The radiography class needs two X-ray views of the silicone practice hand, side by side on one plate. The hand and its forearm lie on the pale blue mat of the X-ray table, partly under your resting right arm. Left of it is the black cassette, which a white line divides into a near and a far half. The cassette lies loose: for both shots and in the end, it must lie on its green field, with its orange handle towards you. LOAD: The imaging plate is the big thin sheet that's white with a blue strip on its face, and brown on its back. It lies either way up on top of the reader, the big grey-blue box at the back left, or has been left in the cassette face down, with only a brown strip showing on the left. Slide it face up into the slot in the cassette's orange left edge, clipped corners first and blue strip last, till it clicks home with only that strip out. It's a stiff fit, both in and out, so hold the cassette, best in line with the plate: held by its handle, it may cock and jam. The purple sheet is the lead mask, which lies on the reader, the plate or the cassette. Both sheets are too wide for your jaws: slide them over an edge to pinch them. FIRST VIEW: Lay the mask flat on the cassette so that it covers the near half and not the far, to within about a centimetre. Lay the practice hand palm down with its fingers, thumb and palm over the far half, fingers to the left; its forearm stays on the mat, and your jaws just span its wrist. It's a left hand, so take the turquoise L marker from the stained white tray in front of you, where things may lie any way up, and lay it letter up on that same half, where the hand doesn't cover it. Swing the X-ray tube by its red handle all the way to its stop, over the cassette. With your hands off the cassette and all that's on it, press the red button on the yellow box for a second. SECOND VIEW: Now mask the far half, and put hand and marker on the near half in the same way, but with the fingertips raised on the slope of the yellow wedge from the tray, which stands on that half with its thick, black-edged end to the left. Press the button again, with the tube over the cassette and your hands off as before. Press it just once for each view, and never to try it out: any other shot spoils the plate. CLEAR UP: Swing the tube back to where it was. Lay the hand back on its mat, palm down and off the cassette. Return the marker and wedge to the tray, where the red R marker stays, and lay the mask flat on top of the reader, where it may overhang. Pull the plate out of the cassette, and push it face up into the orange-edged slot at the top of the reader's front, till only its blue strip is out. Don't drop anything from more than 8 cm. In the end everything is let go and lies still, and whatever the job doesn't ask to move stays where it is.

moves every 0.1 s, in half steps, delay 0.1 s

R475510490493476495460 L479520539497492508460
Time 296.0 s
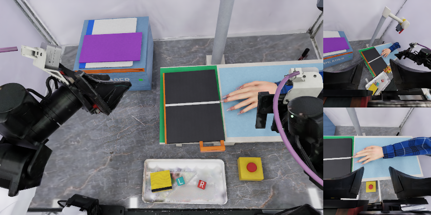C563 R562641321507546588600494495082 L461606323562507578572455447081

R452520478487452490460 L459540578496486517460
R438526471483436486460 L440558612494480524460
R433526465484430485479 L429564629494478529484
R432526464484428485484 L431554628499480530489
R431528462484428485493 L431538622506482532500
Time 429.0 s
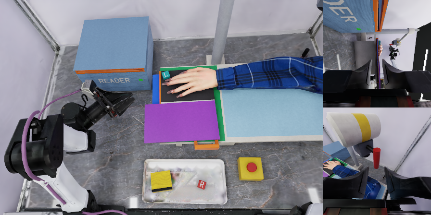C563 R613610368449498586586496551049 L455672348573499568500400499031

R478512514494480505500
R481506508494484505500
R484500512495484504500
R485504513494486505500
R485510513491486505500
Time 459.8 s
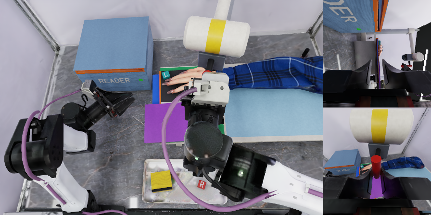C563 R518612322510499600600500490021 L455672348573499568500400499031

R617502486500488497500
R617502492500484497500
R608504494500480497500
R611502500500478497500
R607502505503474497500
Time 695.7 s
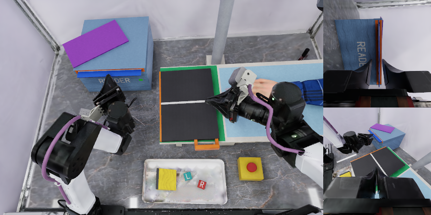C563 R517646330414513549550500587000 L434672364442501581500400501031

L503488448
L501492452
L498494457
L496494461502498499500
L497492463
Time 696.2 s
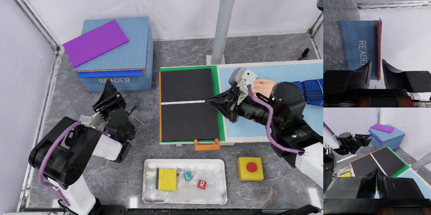C563 R517646330414513549550500587000 L435671358442500581500400500031

L497492463
L498494464
L498496470
L498498476
L497494481
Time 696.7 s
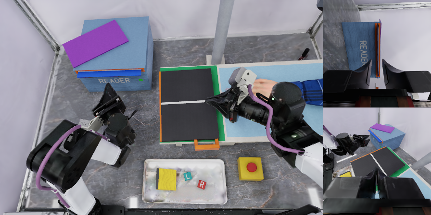C563 R517646330414513549550500587000 L435671356442500581500400500031

L497496481
L497496481
L497496481
L497496484
L498496491
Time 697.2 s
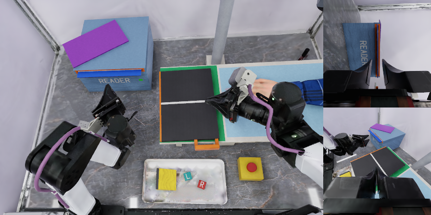C563 R517646330414513549550500587000 L435670354442500581499400499031

hold
hold
hold
hold
R500500500500500500540
R498500501500500500540
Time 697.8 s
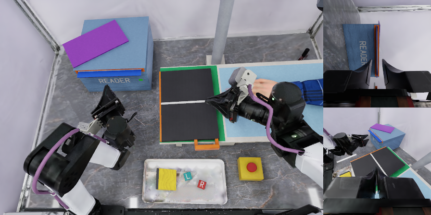C563 R517646330414513549550500587005 L435670353441500581499400499031

R498500501500500500540
R500500500500500500512
R500500500500500500508
hold
hold
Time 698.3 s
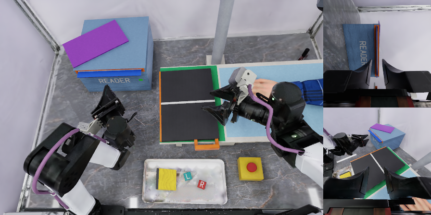C563 R517646330414513549550500587047 L435670353441500581499400499031

hold
hold
hold
hold
hold
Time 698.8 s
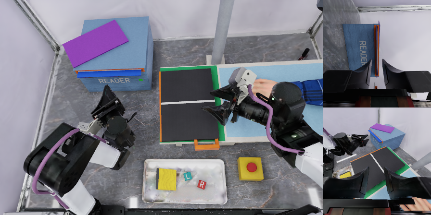C563 R517646330414513549550500587047 L435670353441500581499400499031

hold
hold
hold
hold
hold
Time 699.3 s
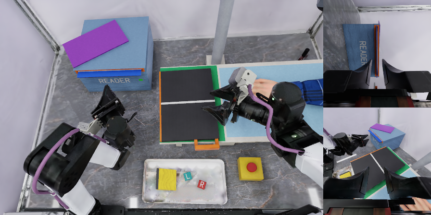C563 R517646330414513549550500587047 L435670353441500581499400499031

hold
hold
hold
hold
hold
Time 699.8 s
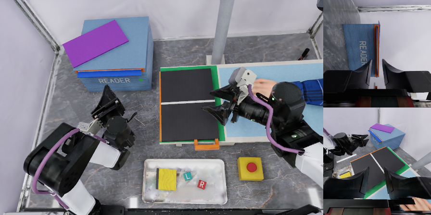C563 R517646330414513549550500587047 L435670353441500581499400499031

done
